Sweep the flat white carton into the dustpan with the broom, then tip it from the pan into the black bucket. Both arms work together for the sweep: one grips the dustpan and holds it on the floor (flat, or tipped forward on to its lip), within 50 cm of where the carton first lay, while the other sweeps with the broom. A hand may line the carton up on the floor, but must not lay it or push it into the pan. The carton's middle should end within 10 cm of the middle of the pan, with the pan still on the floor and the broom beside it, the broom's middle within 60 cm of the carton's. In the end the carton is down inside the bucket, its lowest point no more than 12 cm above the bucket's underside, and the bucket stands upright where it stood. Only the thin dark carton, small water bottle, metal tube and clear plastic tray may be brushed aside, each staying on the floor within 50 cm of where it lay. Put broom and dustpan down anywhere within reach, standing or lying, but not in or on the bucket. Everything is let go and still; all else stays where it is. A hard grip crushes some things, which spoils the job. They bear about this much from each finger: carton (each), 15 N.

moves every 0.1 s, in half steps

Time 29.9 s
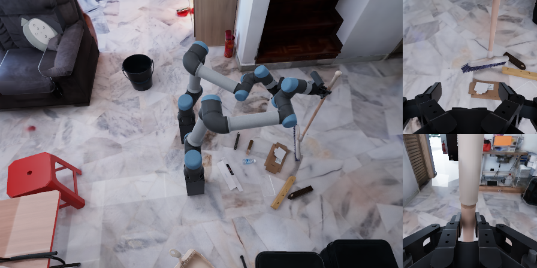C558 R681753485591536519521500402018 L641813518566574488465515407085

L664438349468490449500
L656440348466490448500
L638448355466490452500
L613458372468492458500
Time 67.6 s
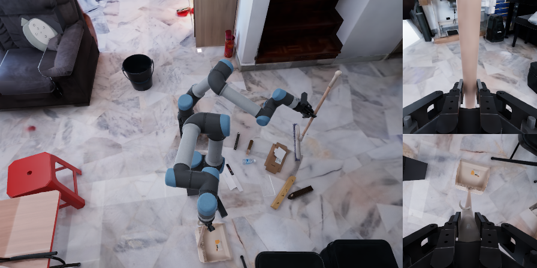C558 R507800316500600501543500410023 L683810485588543479475504403018

R501496503
hold
hold
hold
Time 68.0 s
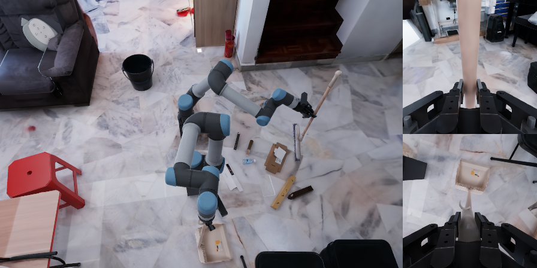C558 R507799317500600500544500410023 L683810485588543479475504403018

hold
R511502500502496501490
R540500502502482501490
R586500509502460501490
R641498518500432500490
R694496535500406500490
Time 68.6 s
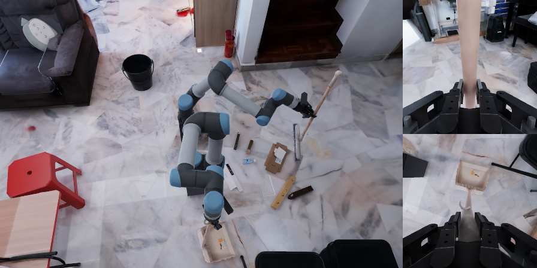C558 R516799318500600500556500417023 L683810485588543479475504403018

R741494557500382500490
R700496552500404500490
R722496577500390500490
R740496605500380500490
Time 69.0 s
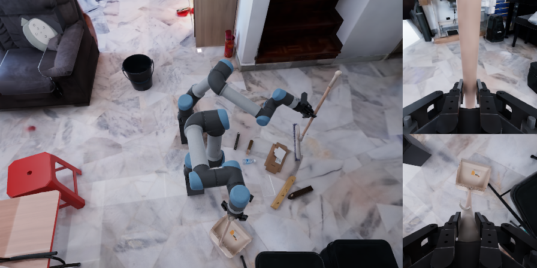C558 R542798324500600500586499449023 L683810485588543479475504403018

R692498590500402500490
R711496621500390500490
R717496647500382500490
R673498624501404503490
